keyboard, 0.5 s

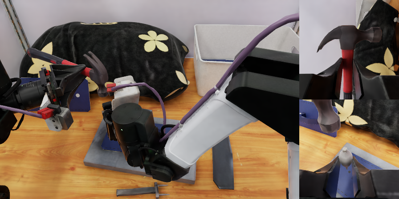R -101 433 426, -40 11 91, 92 4 40, 23. L -174 320 459, 90 1 44, 0 100 -2, 22. Camera 549, -1 67 75, 100 2 0

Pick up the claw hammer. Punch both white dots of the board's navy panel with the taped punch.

R> d24 r25 s30 k6 q1 l4 x23 L> a29 f13 s10 k14 q8 l1 x22
